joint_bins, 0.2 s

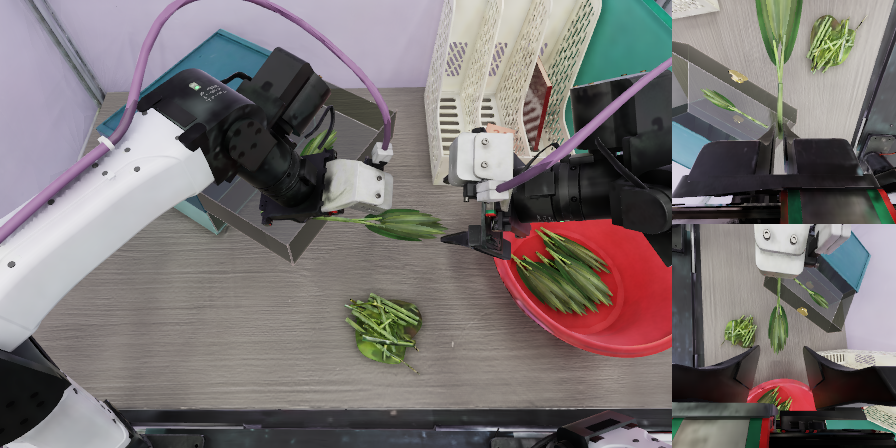R joints 17 70 73 -50 -43 -62, 266 -125 275, 26 80 -54, 94 -7 35, 71. L joints -39 100 100 -68 12 55, 295 57 216, 15 -41 -90, -98 8 -19, 6. Camera -7 4 707, 50 2 -86, 1 -100 -2

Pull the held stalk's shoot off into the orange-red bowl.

128 128 127 129 128 128 212 129 127 127 129 129 129 4
